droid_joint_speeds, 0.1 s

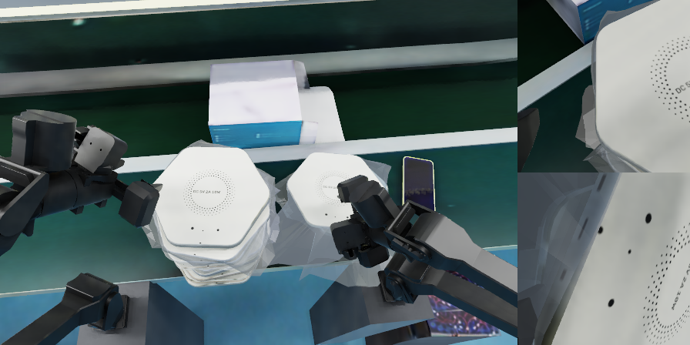R joints 43 27 17 -46 15 -69, 154 -222 64, 57 19 -80, 76 24 60, 85. L joints -26 46 62 -64 8 9, 182 190 260, 54 -42 -73, -61 -79 0, 86. Camera -124 2 764, 50 -4 -86, -9 -100 0

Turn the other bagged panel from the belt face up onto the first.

[-0.17, 0.50, 0.17, 0.02, -0.12, 0.06, 0.01, -0.20, -0.09, -0.03, -0.10, -0.03, 0.03, 0.00]
